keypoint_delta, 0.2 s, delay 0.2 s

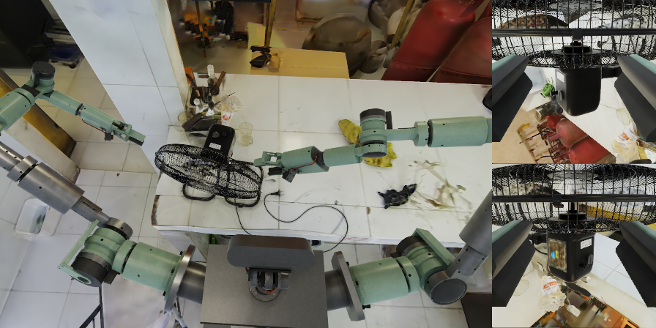R 56 776 408, -72 66 22, -67 -74 5, 56. L -365 832 544, 84 47 -25, -39 87 32, 56. Camera 1235, 0 88 48, 100 0 0

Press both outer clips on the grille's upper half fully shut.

R494520504476476499514515496 L511508495510477491489524508
